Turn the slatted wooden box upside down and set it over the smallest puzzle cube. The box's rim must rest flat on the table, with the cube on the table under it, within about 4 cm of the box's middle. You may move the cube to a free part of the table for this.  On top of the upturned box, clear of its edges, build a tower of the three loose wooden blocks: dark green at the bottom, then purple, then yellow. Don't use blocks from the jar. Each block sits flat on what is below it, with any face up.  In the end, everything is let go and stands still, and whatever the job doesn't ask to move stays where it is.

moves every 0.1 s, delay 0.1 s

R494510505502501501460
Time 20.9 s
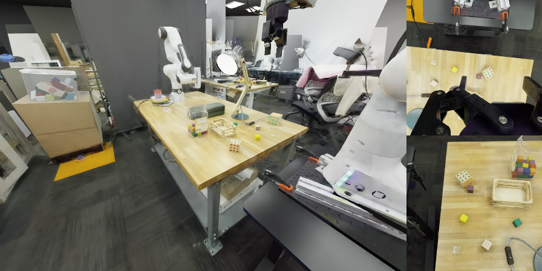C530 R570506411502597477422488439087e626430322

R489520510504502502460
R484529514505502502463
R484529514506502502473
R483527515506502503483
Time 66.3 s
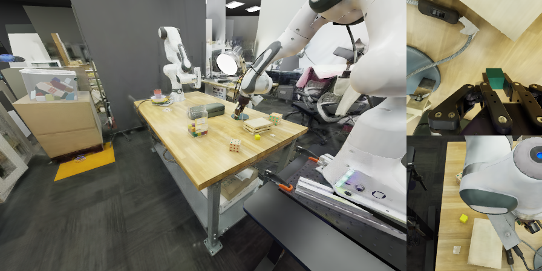C530 R558599485479597515441500419026e612463397

R534486479500516500490
R531492481501516501490
R520498488500510500490
R521499487500510500490
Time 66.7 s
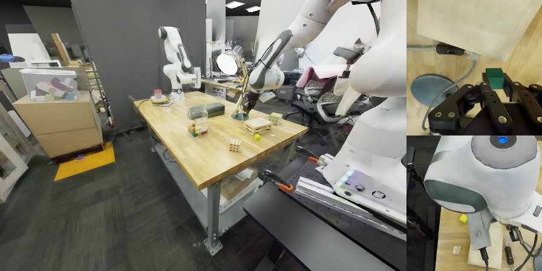C530 R572593477483597519424500435026e614453388

R525498485500514500490
R522498486501510500490
R519499487500509500490
R518501490500511500490
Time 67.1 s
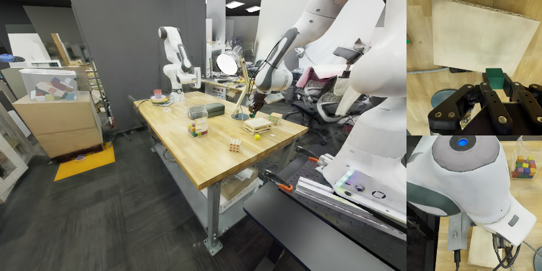C530 R580592473486597522415499447026e614449385

R521501489500509499490
R513504489500506500490
R509506493500505500490
R509508496500505500490
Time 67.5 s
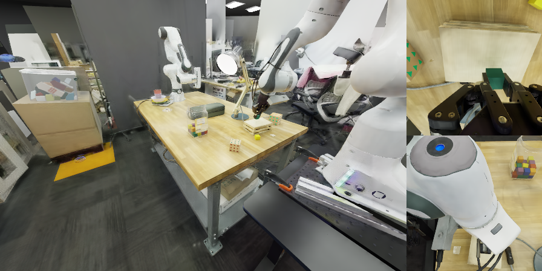C530 R588594469489597523409500459026e613448383

R506506496500504500490
R503505498
R502506498
R500508498
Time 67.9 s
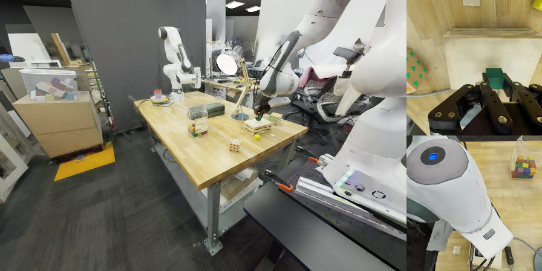C530 R589596469490597523407500462026e613449384

R500508500
R501506500
R501504500
R500501500
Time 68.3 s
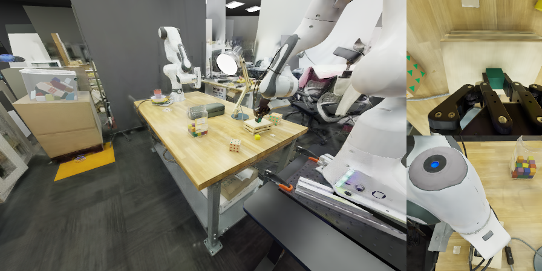C530 R589599468490597524407500462026e612451386

hold
hold
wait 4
R500500500500500500518
R500500500500500500518
